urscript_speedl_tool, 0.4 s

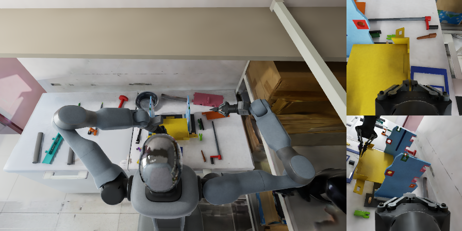R 233 936 678, -76 55 36, 10 -44 89, 0. L -28 1066 538, 52 85 1, 2 0 -100, 5. Camera 1177, -1 83 56, 100 1 0

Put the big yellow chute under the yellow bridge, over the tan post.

speedl(in_tool([0.000, 0.000, 0.000, 0.00, 0.00, 0.00]), a=5) # right
rq_move(255) # right
speedl(in_tool([-0.006, -0.012, 0.013, 0.04, 0.00, 0.03]), a=5) # left
rq_move(255) # left
